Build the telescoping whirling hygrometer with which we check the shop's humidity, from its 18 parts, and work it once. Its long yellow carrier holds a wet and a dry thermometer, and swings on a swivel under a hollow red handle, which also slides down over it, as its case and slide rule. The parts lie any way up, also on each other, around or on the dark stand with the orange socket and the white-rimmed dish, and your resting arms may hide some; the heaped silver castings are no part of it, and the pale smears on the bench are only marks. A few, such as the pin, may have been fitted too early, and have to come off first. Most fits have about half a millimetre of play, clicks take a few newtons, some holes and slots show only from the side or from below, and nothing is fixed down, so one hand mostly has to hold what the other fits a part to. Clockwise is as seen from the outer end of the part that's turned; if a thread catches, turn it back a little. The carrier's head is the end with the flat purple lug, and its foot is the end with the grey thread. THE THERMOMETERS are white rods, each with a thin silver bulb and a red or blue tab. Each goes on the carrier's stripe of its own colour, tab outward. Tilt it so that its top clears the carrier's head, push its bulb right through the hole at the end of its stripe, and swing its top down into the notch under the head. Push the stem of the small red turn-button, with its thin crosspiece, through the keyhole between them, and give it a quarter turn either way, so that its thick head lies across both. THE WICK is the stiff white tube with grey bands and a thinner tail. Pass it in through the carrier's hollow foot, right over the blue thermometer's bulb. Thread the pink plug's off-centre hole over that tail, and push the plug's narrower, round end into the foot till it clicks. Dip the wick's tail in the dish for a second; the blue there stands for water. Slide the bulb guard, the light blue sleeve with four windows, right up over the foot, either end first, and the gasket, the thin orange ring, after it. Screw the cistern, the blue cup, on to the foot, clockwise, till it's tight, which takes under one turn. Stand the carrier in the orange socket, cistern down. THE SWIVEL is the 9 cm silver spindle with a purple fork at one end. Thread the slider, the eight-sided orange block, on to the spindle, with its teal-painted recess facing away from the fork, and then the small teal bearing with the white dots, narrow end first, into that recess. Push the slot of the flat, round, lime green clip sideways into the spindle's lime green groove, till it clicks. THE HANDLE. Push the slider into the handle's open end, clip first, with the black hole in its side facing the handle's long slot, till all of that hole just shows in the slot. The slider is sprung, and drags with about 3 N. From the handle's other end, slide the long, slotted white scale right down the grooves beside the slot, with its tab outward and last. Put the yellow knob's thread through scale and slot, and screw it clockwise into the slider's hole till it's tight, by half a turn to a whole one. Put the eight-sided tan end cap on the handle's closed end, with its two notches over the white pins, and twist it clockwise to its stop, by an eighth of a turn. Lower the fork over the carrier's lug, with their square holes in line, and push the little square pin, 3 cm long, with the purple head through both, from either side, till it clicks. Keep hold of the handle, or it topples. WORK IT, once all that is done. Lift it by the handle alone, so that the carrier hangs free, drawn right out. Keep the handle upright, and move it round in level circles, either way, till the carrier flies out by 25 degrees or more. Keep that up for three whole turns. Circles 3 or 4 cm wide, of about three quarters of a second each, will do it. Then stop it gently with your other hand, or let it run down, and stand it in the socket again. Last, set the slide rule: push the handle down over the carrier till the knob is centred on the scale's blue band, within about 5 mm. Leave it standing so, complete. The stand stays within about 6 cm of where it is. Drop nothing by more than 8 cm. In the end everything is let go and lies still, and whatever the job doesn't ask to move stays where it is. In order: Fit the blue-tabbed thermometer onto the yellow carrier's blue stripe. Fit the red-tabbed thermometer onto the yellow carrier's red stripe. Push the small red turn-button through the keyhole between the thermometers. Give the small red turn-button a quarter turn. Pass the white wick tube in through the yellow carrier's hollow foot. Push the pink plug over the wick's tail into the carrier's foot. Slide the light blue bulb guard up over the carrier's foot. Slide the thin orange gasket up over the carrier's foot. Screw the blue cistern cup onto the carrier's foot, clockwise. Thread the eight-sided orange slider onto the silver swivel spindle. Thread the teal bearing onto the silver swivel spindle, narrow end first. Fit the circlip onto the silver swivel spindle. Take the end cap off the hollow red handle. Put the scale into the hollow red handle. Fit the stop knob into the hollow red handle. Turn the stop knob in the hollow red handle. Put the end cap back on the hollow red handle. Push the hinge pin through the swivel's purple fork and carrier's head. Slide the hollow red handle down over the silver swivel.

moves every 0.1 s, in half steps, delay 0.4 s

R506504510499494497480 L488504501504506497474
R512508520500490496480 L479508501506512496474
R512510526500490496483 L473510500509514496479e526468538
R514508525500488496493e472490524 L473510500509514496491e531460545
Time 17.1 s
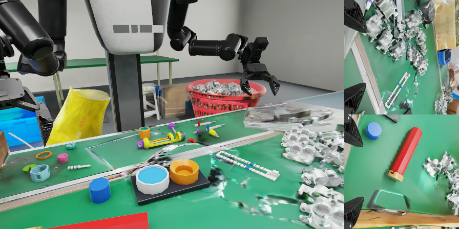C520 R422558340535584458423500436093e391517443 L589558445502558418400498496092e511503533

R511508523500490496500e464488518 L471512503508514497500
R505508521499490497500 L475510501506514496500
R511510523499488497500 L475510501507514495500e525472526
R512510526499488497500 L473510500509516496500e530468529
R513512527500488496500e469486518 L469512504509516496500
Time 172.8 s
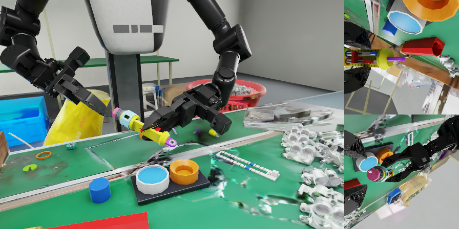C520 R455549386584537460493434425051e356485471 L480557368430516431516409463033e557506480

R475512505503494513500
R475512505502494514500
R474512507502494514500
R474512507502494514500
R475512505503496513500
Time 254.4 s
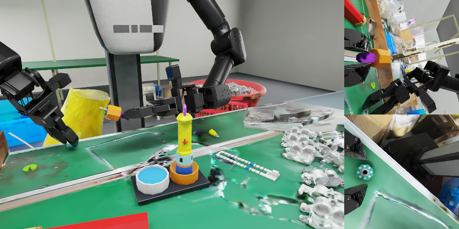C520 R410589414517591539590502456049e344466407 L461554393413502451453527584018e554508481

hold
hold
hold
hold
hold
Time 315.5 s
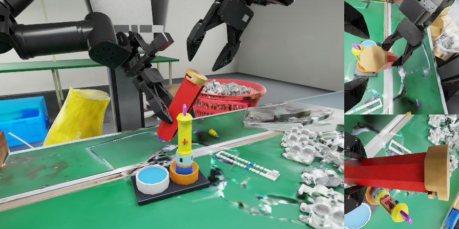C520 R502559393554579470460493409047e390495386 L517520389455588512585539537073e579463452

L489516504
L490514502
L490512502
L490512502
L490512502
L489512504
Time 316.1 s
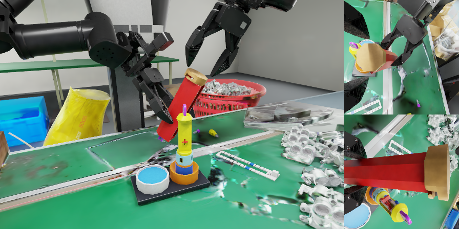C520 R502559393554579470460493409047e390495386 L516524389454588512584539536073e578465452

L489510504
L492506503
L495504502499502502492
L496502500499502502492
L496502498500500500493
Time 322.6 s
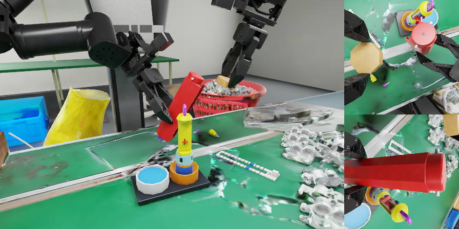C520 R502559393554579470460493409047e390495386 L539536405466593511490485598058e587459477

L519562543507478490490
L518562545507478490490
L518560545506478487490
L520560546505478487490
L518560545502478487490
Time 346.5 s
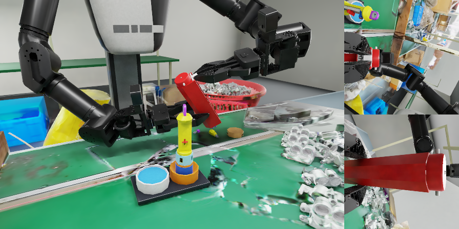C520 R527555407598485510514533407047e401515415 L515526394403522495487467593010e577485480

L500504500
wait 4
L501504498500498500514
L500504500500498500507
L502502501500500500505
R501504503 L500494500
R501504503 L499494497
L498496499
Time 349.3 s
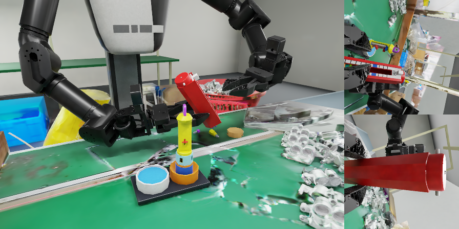C520 R527555407598485510514533407047e401515415 L541541404421513440438478576025e577480506

L498556553505464498505
L495552549505464498507
L490554551506464496505
L490550546507464495500
L486548546506464496500
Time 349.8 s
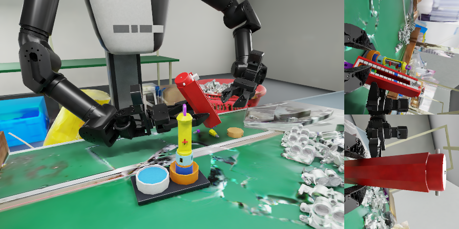C520 R527555407598485510514533407047e401515415 L545554414448516416415480549031e573480516

L485544544506464496500
L484544541507464495500
L486538538507464495500
L486536533507464495500
L484534532507464495500
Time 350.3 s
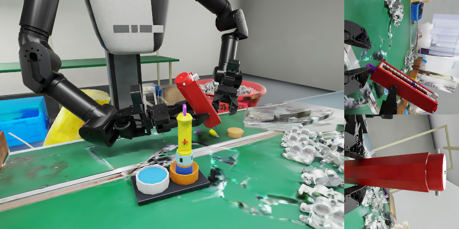C520 R527555407598485510514533407047e401515415 L544566424480522404403483517036e564485524

L483532529507462495500
L484528528509462496500
L484524523509466496500
L489514512504480497500
L491512509504482497500
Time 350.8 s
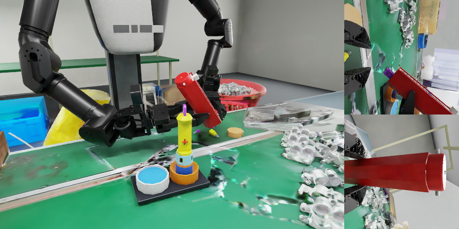C520 R527555407598485510514533407047e401515415 L541575433514528405402489482036e552491530

L498514513507476495500
L487512512506478496500
L492506507503486499500
L495506506503488499500
L496508507504488497500
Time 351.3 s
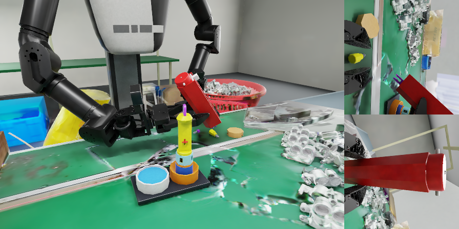C520 R527555407598485510514533407047e401515415 L538579437537532413409495459036e541496534

L492508507504486497500
L496510509504486496500
L494510508504486496500
L497508505504490497500
L499504502
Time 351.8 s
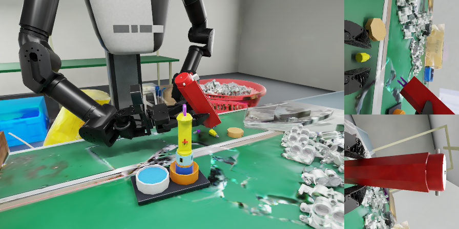C520 R527555407598485510514533407047e401515415 L537581438547533418414497449036e534499534

hold
hold
hold
L504512496
L508520488499502502500
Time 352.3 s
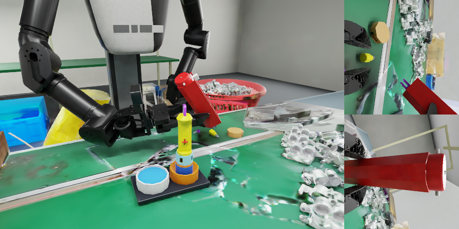C520 R527555407598485510514533407047e401515415 L536582439554534423418500442036e529501533

L510520485
L507514490
L502512492
L502512492
L502510492
L502510492
L502510492
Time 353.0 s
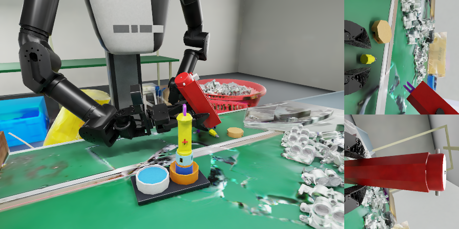C520 R527555407598485510514533407047e401515415 L538586437553534423418500443036e528503531

L501508494
L500506496
L499504497500500500491
L499500497500500500491
L499500497500500500493
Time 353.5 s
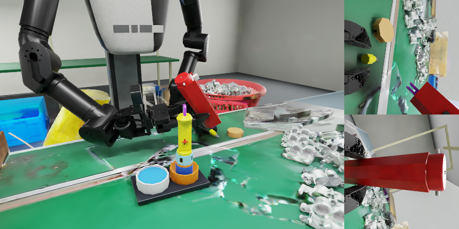C520 R527555407598485510514533407047e401515415 L539589435554534423418500443036e527505529

hold
hold
hold
hold
L498500499499500502480
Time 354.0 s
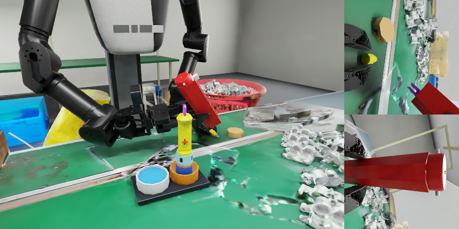C520 R527555407598485510514533407047e401515415 L539589435554534423418500443028e527505529

L500500500500500500480
L500498500500500500486
L500500500500500500489
L500500500500500500489
L500500500500500500489
hold
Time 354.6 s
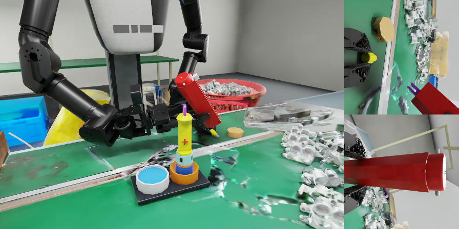C520 R527555407598485510514533407047e401515415 L539589435554534423418500443019e527505529

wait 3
R495498497494498499490 L500488500499500502490
R488496496488496496490 L500476500500500504490
R486494493486496497490 L502472501502500505490
R487496491487496498490 L500470500
R485494490487496498490 L500470500502500505490
R490498493492498498490 L502480501
R484494492486496497490 L502480496503502513490
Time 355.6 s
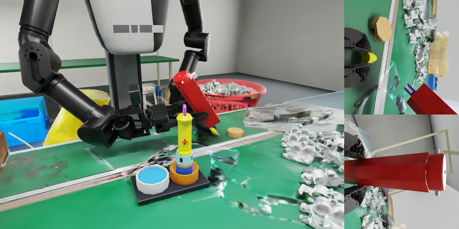C520 R526554407598484513517527405047e401515415 L539586434553536423418498443019e530503531

R478490491478492495490 L501480494505502525490
R478492487478492495490 L498476490504502524490
R478494487479494498490 L496482489504502524490
R474490489475492496490 L497486487504502527490
R476490486479492496490 L500486487504504522490
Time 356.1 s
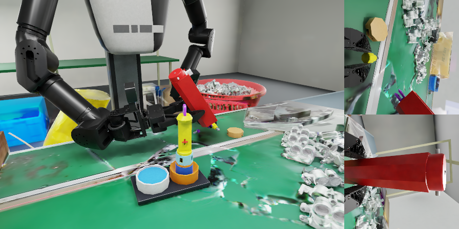C520 R522552407597483520523514404047e400514412 L539580434548544424419490443019e537497534

R478494487479492496490 L502490483504504524490
R475490487476492495490 L503496481504502527490
R478494487479494496490 L503494481503502521490
R479492485477494497490 L502496479500502522490
R475490487475492496490 L503500477502502528490
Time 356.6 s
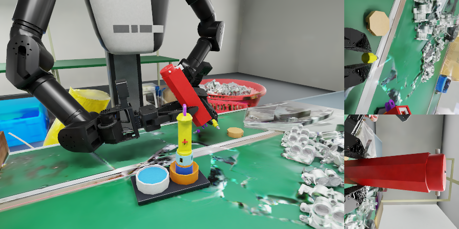C520 R517550405594485531530495405047e399512407 L538578431535557426423473443019e548490534

R478490482479494496490e491494491 L506498479503502521490
R478492487478494495490e493496492 L506496474501504521490
R474490485476494495490 L501502476502504528490
R477492484479494496490 L507498477501502521490
R478490482479494496490 L507498477501502521490
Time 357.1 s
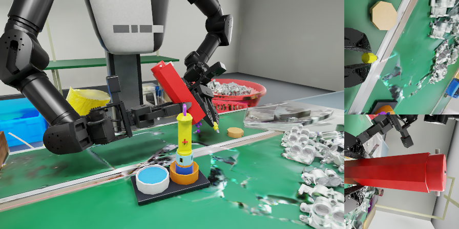C520 R511548404591489541537475411047e398510403 L539579426521565427430458442019e557485531

R475490487476492495490 L501502476502502528490
R479490485479494496490 L507498477500502522490
R479490483479496496490 L505496476500502522490
R475488487476494495490 L502502479503504526490
R479488485479494494490 L506498479501504521490
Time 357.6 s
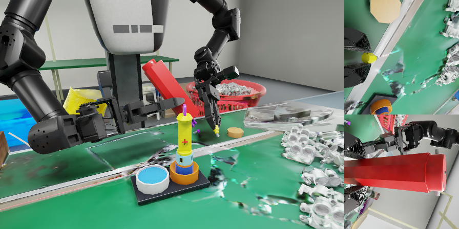C520 R505546403587494549542456421047e397508400 L538580422503570429442443442020e565481527

R491490487490498497490 L507494477502502523490
R500496491 L498494477502502532490
R500496496 L503486472501504534490
R498498495 L501484476501504534490
R498498495 L500480478501502534490
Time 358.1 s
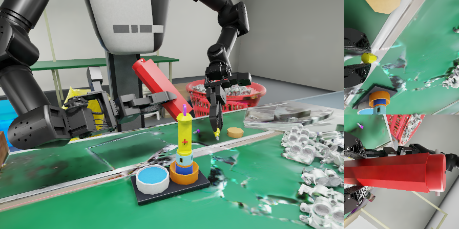C520 R500544401584500554544442431047e395505396 L537580417484570430456432441020e570479523

R498498495e498506508 L498480481502502532490
Re500506509 L503484486501502521490
R503496499 L499482488498502517490
L490478493501502521490
L490476493502502523490
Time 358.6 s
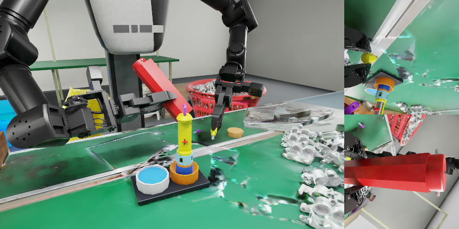C520 R500544401584501554545442432047e395505396 L534576412460562432479422441020e573478518

L495484493499502515490
L496484496501500512490
L487478498501502516490
L488476501501502516490
L492476498501500516490
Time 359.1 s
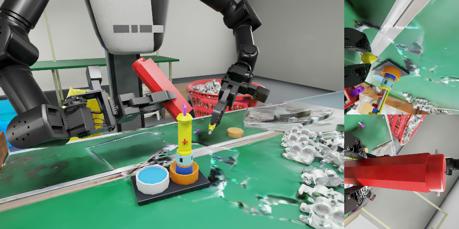C520 R500544400584500554544442431047e395506397 L532571410449554433492419441020e574479515

L491480500500502513490
L494482499501502512490
L489478499500502513490
L488476501500502513490
L488474501500502513490
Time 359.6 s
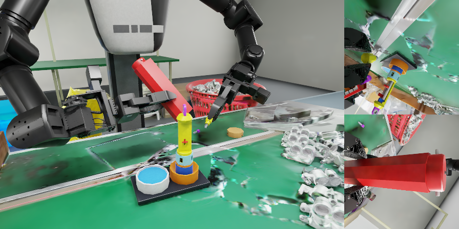C520 R500544400584500554544442431047e395506397 L529565410440547435502419441020e574480513

L487474503501502512490
L490478502502502510490
L488478505502502510490
L489476504501502512490
L488476505501502512490
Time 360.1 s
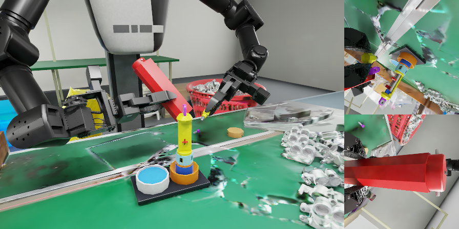C520 R500544400584500554544442431047e395506397 L525558410434539435511420441020e575480512

Re502506510 L491480504502502510490
Re502506510 L491480504501502507490
L494482504501502507490
L491482504501502507490
L492486503501502507490
